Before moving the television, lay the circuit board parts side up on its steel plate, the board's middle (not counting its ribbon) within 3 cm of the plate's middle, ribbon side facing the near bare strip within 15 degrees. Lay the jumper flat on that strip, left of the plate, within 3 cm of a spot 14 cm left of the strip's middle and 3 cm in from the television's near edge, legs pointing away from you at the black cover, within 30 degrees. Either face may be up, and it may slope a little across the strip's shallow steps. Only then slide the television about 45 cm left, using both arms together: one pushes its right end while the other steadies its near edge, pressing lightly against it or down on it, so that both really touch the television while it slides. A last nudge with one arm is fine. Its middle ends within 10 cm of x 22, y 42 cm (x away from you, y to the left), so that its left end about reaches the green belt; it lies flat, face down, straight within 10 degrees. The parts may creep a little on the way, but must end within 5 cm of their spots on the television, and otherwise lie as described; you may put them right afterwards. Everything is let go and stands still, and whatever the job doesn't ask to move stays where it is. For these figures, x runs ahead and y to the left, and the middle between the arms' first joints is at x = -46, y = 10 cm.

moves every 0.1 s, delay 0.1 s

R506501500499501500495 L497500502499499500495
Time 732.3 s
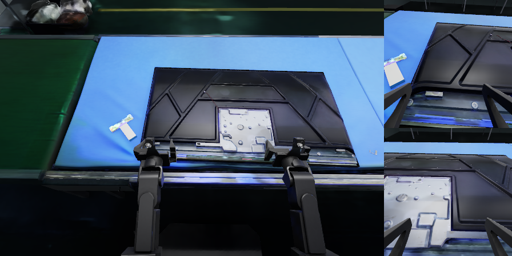C561 R583670326503537593600499497099e591667205 L466670328501535593600498500099e456668207

R513499501498502501495 L494500504498498500495
R527499501496503502490 L488500508496496499490
R541499502495505501493 L484499513495494498494
R537497503497505499500 L488496513498496498500
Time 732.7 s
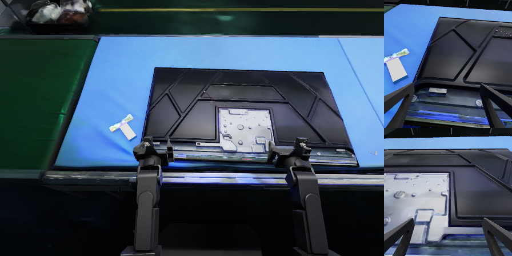C561 R587672325503542591600501496090e593667205 L464672328498541591600497504090e456668208

R533497505497505501494 L490498512497496498494
R535500504495505502494 L487503511494495498494
R546499504495506500500 L484500515494494498500
R533497504497504500500 L490497512497496499500
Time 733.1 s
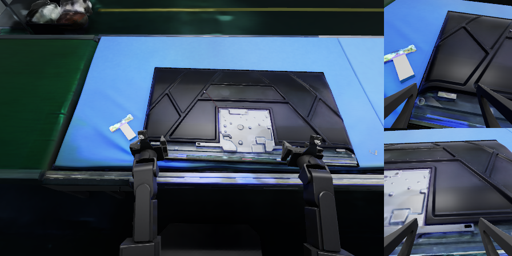C561 R600672325507549587600502490082e598666207 L458673332493548588599495511083e456668214

R531498504497504501494 L490499511497496499494
R534500503495504502494 L487502510495494498494
R547498504494506501500 L483500515495493498500
R534496504497505500500 L490497512497496499500
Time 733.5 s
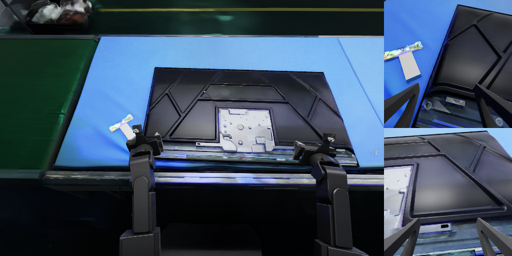C561 R611674325510555583599503486076e604664208 L453673335488554583598493518077e456668219

R531497504497504500493 L491500511497496499494
R533500502495504502493 L487502510495495498494
R547499503495506501500 L484501514494494498500
R534496504498505500500 L489497512497496499500
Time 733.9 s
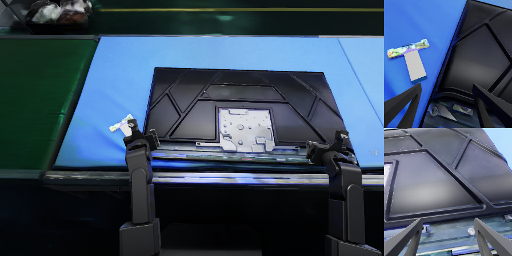C561 R623675325513561578598503481069e610662211 L449675338485560579597492524071e456667225

R530498503496505501494 L488499511496496499494
R533500502495505503494 L484502510494494499494
R546497504495506502500 L481499515494493499500
R535496503497505500500 L488496512497496499500
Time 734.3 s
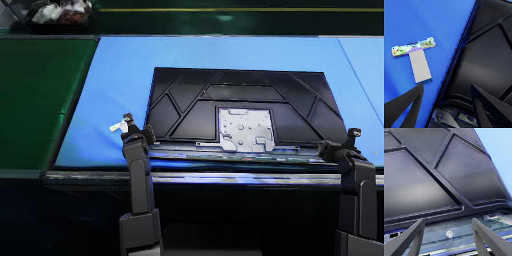C561 R634676325516566573597504476063e615659213 L445676341482566573595491531065e456666231

R531498503497504501494 L487498511497496500493
R533500502495504502494 L482502509494495499493
R547498502494507502500 L478500514494494499500
R534494502497505501500 L482495512497495501500
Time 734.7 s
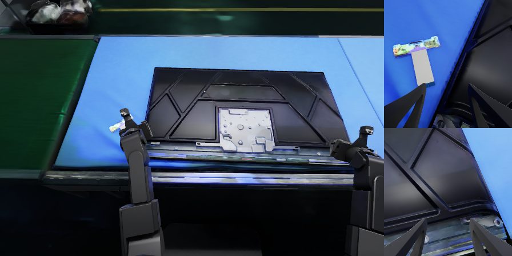C561 R645677325518572568596503472057e621656216 L442677345481572567592491537058e456665238

R530497502497504501500 L483498510496495501500
R533501501495505502500 L482502509494494499500
R545499502494507502500 L478500513494494499500
R532495502497505502500 L481496510497496501500
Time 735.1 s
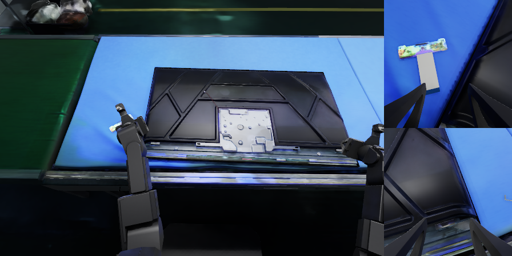C561 R657678325520576561594502467057e626652220 L437678348478577560590491544058e455663245

R530499501497505502500 L482499509496495501500
R533504501495505503500 L481504509493493499500
R541502502494506502500 L479502513493493499500
R543501502494506502500 L476501513494493500500
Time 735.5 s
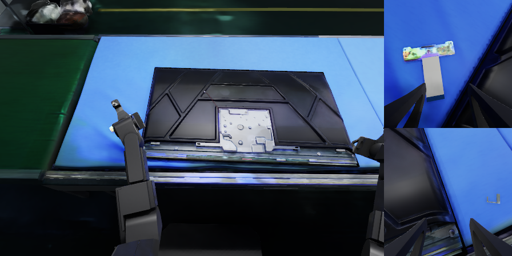C561 R669679325522580555592502461057e631647224 L433679351476582552586493550058e454660251

R538505501493506503500 L477505510493493499500
R533509500493505503500 L480507509493494499500
R522505500496503502500 L485502507495496500500
R519504499496504501500 L486501505496497500500
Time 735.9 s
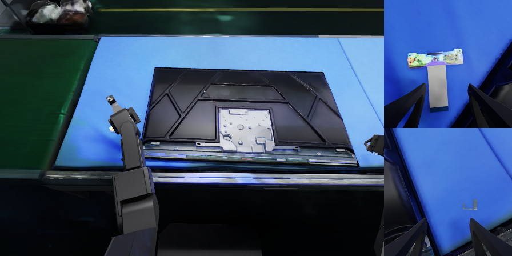C561 R682681324522585547590501456057e637641231 L428682355475586544582495557058e452655259

R517503500496503501500 L485501504497496501500
R518500502497503501500 L485500505497496501500
R518498501498503501500 L487498506497497501500
R514499500498503501500 L487498505498497501500
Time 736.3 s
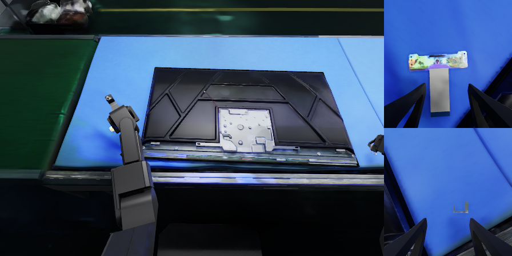C561 R687683324522588543588500453057e639637235 L425684357474589538580497560058e451653262

R511499500 L488497503
R510498500 L488497502499498501500
R511498500499502500500 L488497503498497501500
R512497501498502500500 L487496504498497501500
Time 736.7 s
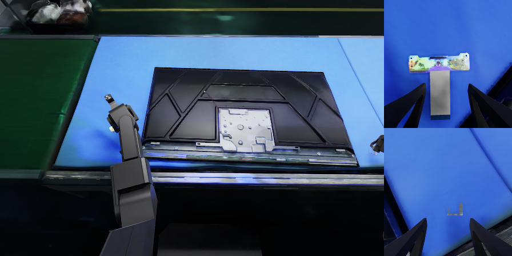C561 R690685324522589541588500452057e640635237 L424685357474590536579498561058e451651264

R511496502 L489495504
R509496501 L490496502
R506497499 L491496501
R504496500 L491495501
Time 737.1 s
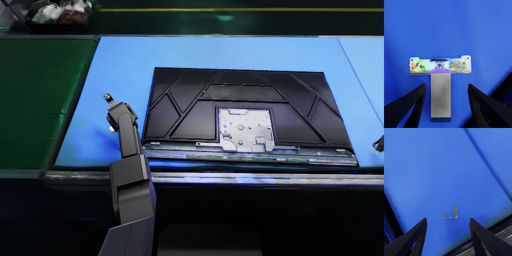C561 R692685324522589539587500451057e641633238 L423685358474591534578499562058e450650266

R503495501 L491494502
R503495501 L491494502
R503495501 L493494502
R503495502 L497497501
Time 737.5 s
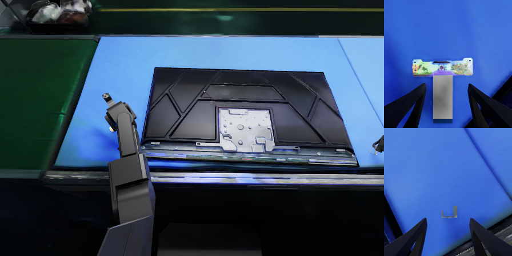C561 R692685324522589539587500451057e641633238 L422685358473590534578499563058e450650266

R502496502
R501498500
hold
hold
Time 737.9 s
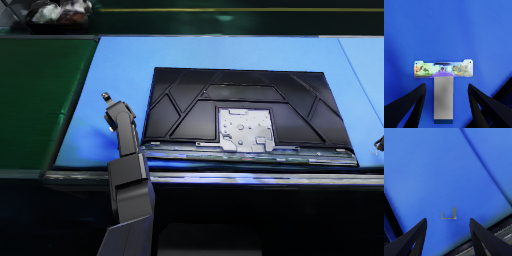C561 R693684325523589539587500451057e642632239 L421684358473590534578500563058e449649267

R501503500 L498503500
R501506501 L498506501
R502513502501499499500 L497513501500499499500
R503516503502499499500 L496518502
R502520500501499500500 L498520500499499498500
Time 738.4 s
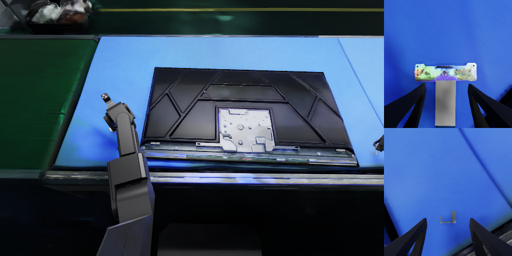C561 R694686325524588542587499451057e642632240 L420687359471589535577500563058e449649267

R500521500501499500500 L499520498
R498518498 L502516498
R496515497 L503512496
R494511498 L504509496
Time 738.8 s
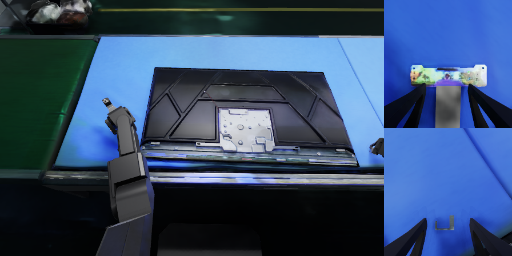C561 R695692325525587543588499452057e642631241 L418693359471590533577501564058e449649267

R492511498 L505510495
R491511499 L506510495
R492512497 L506510495
R491513497 L506511494
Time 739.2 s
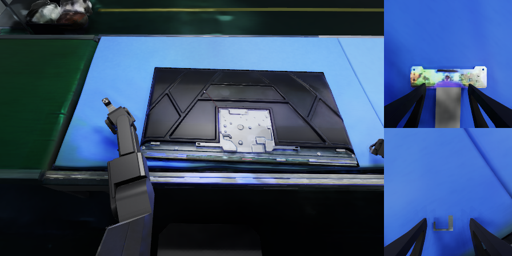C561 R696693325525586544588499452057e642631241 L418693359471589534576500565058e449649267

R490511498 L507511494
R490510500500499501495 L507511494499500498495
R490509501500499501495 L507511494499500498495
R490508502500499501495 L507511494498500499495
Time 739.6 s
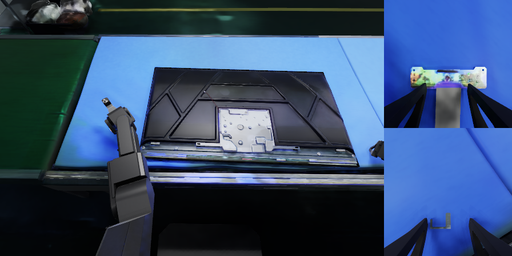C561 R696694323525587543588498452054e642632240 L418693359471589535576500565055e449649267

R489507503500499501495 L505508495499500499495
R489507503500499502495 L504504498499501499495
R491507502500499502495 L504502500500500500495
R496504500500500501495 L503500501500500500495
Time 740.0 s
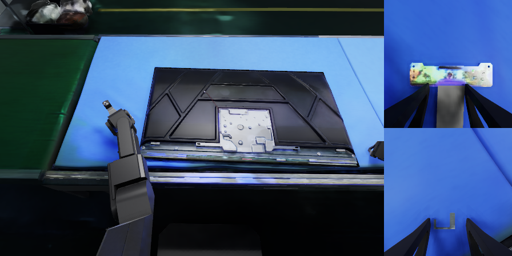C561 R694695324525587543588499452047e641632240 L418695357471590533576500565048e449650266

R498503499500500500495 L504500501500501500495
R498503499500500500495 L503500501500500500495
R498503499499500501495 L502500500500500500495
R499502499499500501495 L502500500500501500495
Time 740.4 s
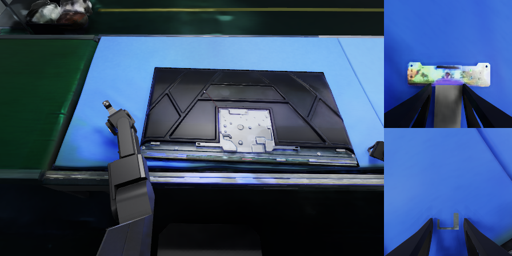C561 R693695324524586544588499453040e641633240 L418695357471590533576500565041e449650266

R500501500500501500495 L502500500500500500495
R501501499500501500495 L502501500500500500495
R501501499500501500495 L502501500500500499495
R501501498499500500495 L501501500500500500495
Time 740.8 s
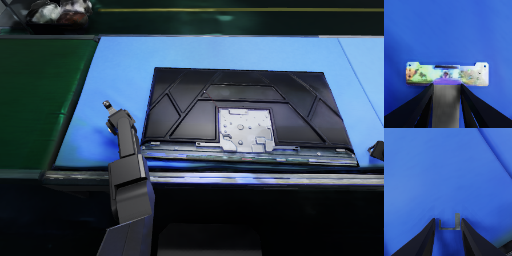C561 R693695325524586544588499453034e641633240 L418695357471590533576500565037e449650266

R501501498499500500495 L501501500500500500495
R502501499500501500495 L501501500500500500509
R502501498500501500495
R501501498499500500495
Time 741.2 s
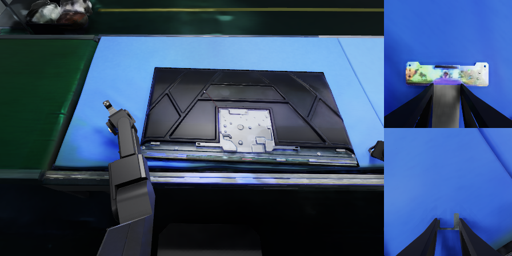C561 R693695325524586544588499453028e640633240 L419695357471590534576500565036e449650266

R501501498499500500495
R502501499500500500495
R501501499500500500509
R502500498 L500499500
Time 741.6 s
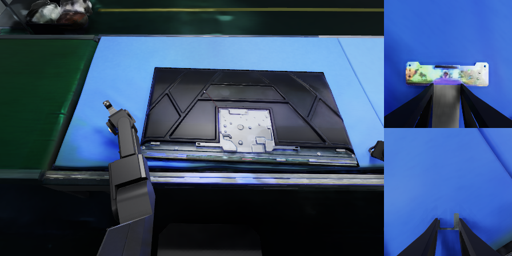C561 R693695325524586544588499453027e640633240 L419695357471590534576500565036e449650266

R502499499 L500498501
R503496500 L499494502
R504493502 L498490504
R506487502 L497481505
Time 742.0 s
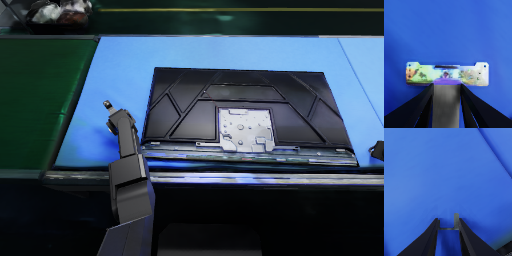C561 R693695325524586544588499453028e640633240 L419695357472590533576500565037e450650266

R506481503 L496472506
R506473504 L494462508
R508465505 L492455509503500502500
R509459507504500497500 L490454509504500502500
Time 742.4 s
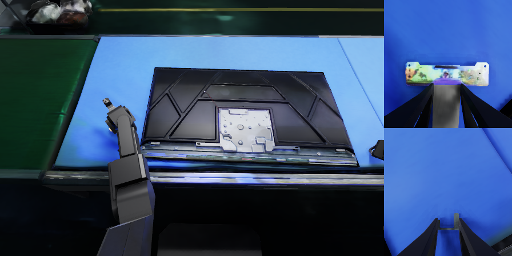C561 R692693325522589541588500452028e641633240 L421690356474592530576500564037e449649266

R511461504503500497500 L488452510504499503500
R510468503503499497500 L488458510504499503500
R509473503503499497500 L487463510505499503500
R508480501502500497500 L485473507504498503500
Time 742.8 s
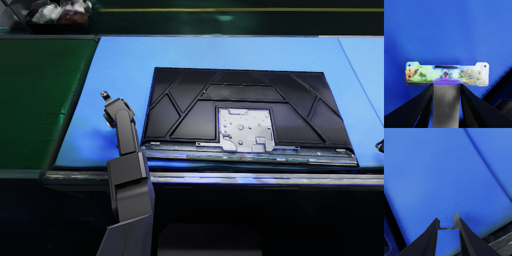C561 R693685326523588542588500452028e641633239 L423681357475592531577499564037e449649267

R508484501502500498500 L484480505503498503500
R507486501 L485482505503499503500
R508486501 L485482505503499503500
R508486501 L485482505503498503500
R508486501502500498500 L485483505502498503500
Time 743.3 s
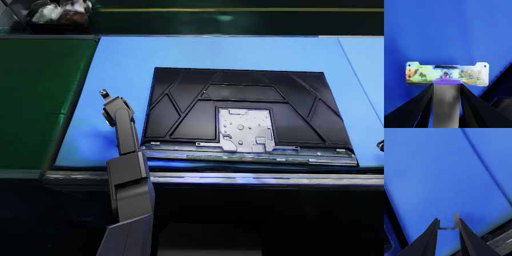C561 R693684326523588542588500452028e641632239 L422679358475591532577499564037e449648268

R507488501 L488485505502499502500
R503493502 L494491503
R500497501 L499498500
R500498501
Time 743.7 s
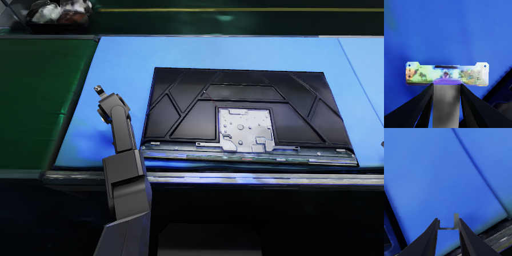C561 R695681326524587543588499452028e642632238 L419675359473590533576499565037e447647269

hold
hold
hold
R493500500 L501501499
R487500499500499500500 L502501499500501500500
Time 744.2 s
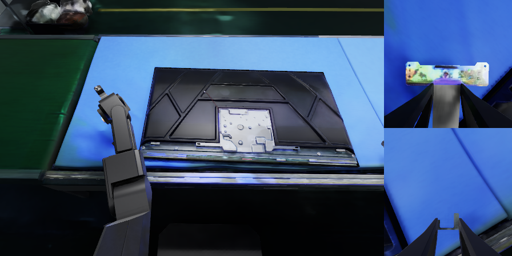C561 R695680326524587543588499452028e642632238 L419675359473590533576499565037e447647269

R472502500500497500500 L504501498499502500500
R460505500500496500500 L506501497499503500500
R458508505501496501500 L505502497
R457507505501496502500 L505505495499502500500
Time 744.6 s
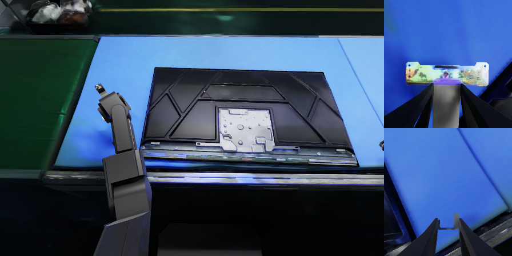C561 R688679324525587543588497453028e640636234 L420673360473590534578499563037e447647269

R458504502501496501500 L507508494498503499500
R454504501501495500500 L509508493497503499500
R462507502500496501500 L508507495
R463506502501497501500 L508506495499503500500
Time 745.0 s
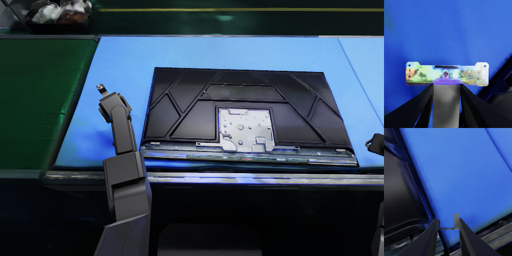C561 R676679325523587544590498456028e636642230 L421673359475591534580500561037e447648268

R461504500500497501500 L511507494498504499500
R450507499500495501500 L513508493498504499500
R461507501500496501500 L510508495499503499500
R461506501500496501500 L511507495498503499500
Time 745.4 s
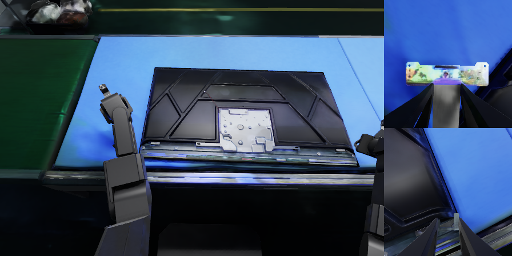C561 R663679325522586546591499459028e630648228 L423672358475591534582501557037e447649267

R459505500499497500500 L512507494498504499500
R449508500499495501500 L513507495498505499500
R457509501500495502500 L511508494498503498500
R461507499500496501500 L511508495498503498500
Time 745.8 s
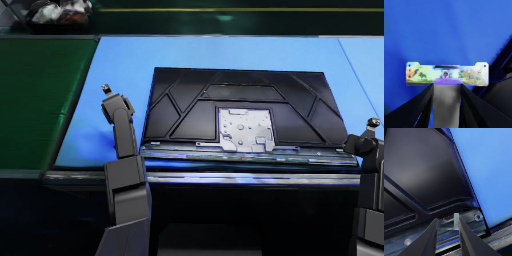C561 R651679325520586546592499462028e625652227 L426672357477591534584502554037e447649266

R460506498499497500500 L513508495498504499500e509507495
R449507499500495501500e485510496 L514508494498505499500e510507494
R458507500500496502500e490507497 L515509494498503498500
R461505498499496501500 L514509494498502498500
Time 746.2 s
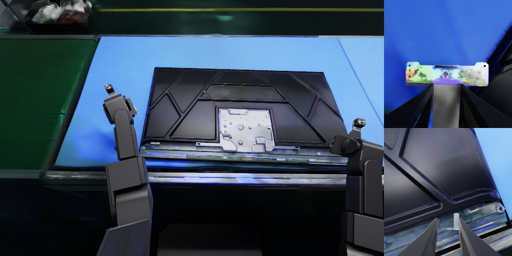C561 R639679324520586547593498464028e621655226 L428672356479592534587502549037e448650265

R457505499499496501500 L514508494498503498500
R447506499500495501500 L517508494498505498500
R458508498500496502500 L515509495498504498500
R461506498500496502500 L516509495498503498500
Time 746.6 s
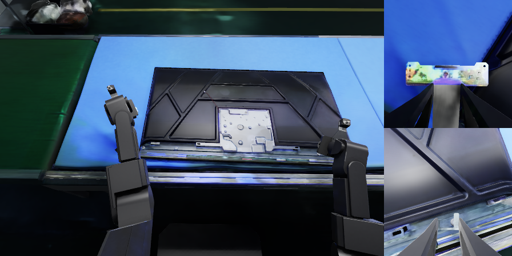C561 R627679324518586547594498467028e617657226 L430672354480592533589503546037e449651264

R459504497499497501500e488506500 L518508495498504498500
R448505498499495502500e485507501 L520508495498505498500
R459505498499495501500 L516509495498504497500
R461505498500496502500 L516509495499504497500
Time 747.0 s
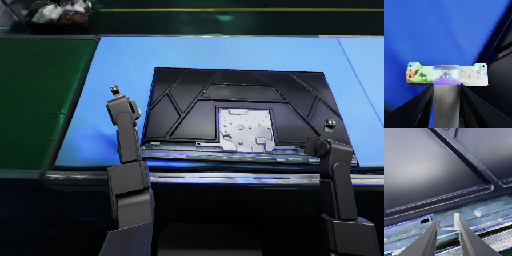C561 R615679324517586548595498470028e613659226 L433672353482593532591503542037e449652263

R458505497500497501500 L516508495498504498500
R448506496499496502500 L518509494498505498500
R457505497499496503500 L516508496498504498500
R461503497500496502500e487505502 L516508494498503498500e512506496
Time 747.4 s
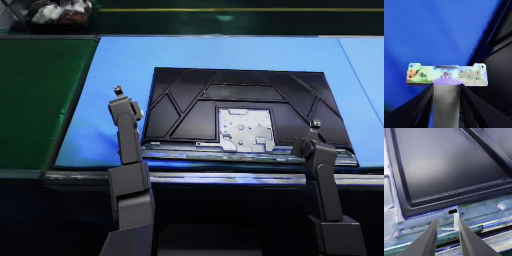C561 R602680324515586548596498473028e607662227 L435672353484593532592503538037e450652262

R460503497500496500500e485505503 L517508494498504498500e513506496
R450504496499495501500 L519508494498504497500
R459504497499496503500 L513509494498503498500
R460502498500496502500 L511508494498503499500
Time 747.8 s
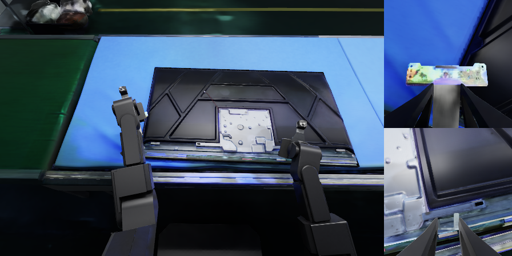C561 R591680323514586548597498476028e602663228 L439672352487594531594502533037e452653262

R460501497500497501500 L514508494498504498500
R447502497500495503500 L516508494498504498500
R457501498500496502500 L515508495498503498500
R462500498500497501500 L517508495498504498500
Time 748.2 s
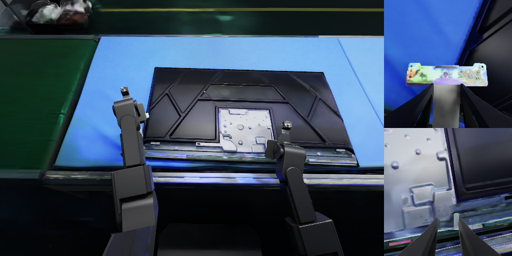C561 R578680323512586549598498479028e595665230 L441672351488594531595503530037e453654261

R459500498500497501500 L517508494498505498500
R448501497499495503500 L518508493498504497500e558509503
R459501498499496502500 L518508495498501494500e548506503
R463502499500497501500 L520502500500501493500
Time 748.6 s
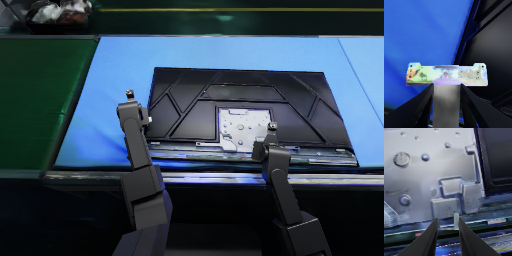C561 R566680322510586550598498482028e587666231 L444675348489595528597505524037e463656261

R460503499499497501500 L512495502501503498500
R448502497499495502500 L511496499500502498500
R460500499500496502500 L515499500500503498500
R462500500500497501500 L518498502501502496500
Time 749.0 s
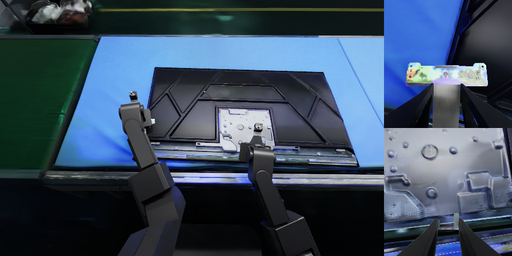C561 R554681321509586549599498485028e580667232 L447675347491596527598504520037e472656261

R460501500499497500500 L513498500500503498500
R447500499499495502500e475497513 L516498499499504497500
R461498500500497502500e485497512 L515498501500503497500
R466501501500497500500 L517497502501502496500
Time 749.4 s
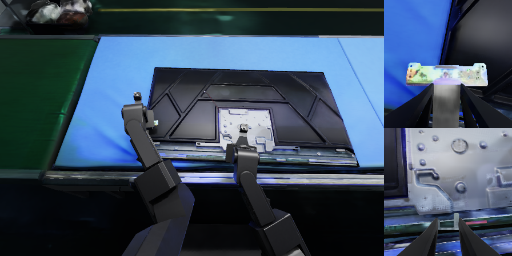C561 R542681321507587549599499487028e573667234 L450675346493596526599503515037e479656262

R461504500 L514499499500504498500
R454504499499496501500 L516499499499504498500
R468500500500496501500e487497510 L514498501
R487498502e499497509 L510497503501500497500
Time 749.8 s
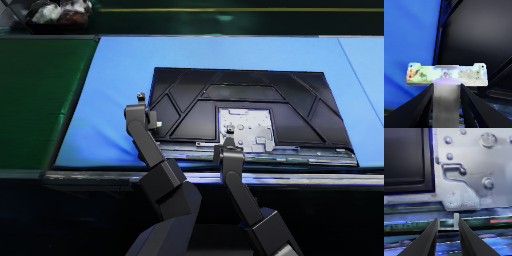C561 R531683320506587549599499489028e567666236 L453675345495597525599502511037e484655263

R494498502 L506498502
R498501501 L506500501
R498501501 L506499501
R497501500 L507500501
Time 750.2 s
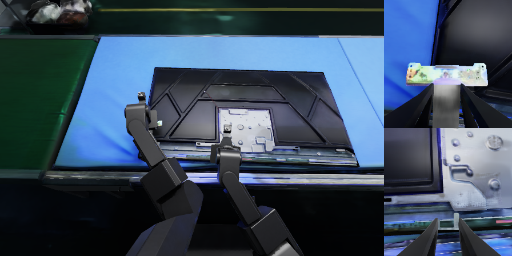C561 R529682321505587550599500490028e567666238 L454675345496597525599501511037e485654264

R498500501 L506499502
L504499502
hold
hold
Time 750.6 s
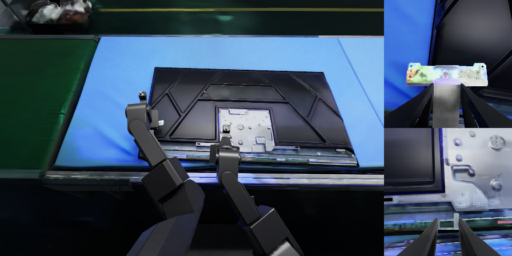C561 R528682321505587550600499491028e567666238 L455674345497597526599500511037e486654264

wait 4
R496501500
R493503500
R484506499
R477508499e492496509
